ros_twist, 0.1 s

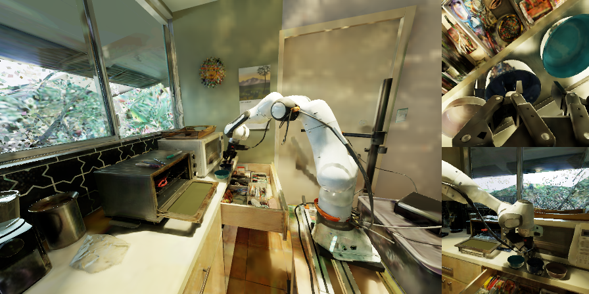R 597 -372 100, 30 7 -95, 47 86 21, 46. Camera 239 658 480, 36 -91 -23, -93 -36 -5

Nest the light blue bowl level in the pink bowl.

twist: {linear: {x: -0.034, y: 0.048, z: -0.013}, angular: {x: 0.25, y: 0.12, z: -0.36}}
gripper: {position: 0.046}
